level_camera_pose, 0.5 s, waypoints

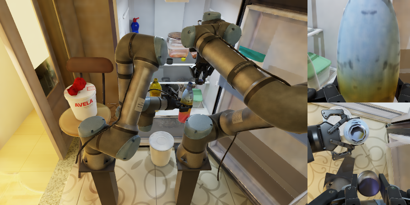R 247 473 813, 1 100 -3, 96 0 28, 33. L 217 662 875, 87 28 40, 42 0 -91, 68. Camera 878, 1 60 80, 100 -2 0
R562618453501600497596500528033 L554665469587528540542500409068

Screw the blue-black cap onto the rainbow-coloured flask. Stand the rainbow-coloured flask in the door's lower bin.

R561619450501600498595500532000 L555665466590527536537500407028
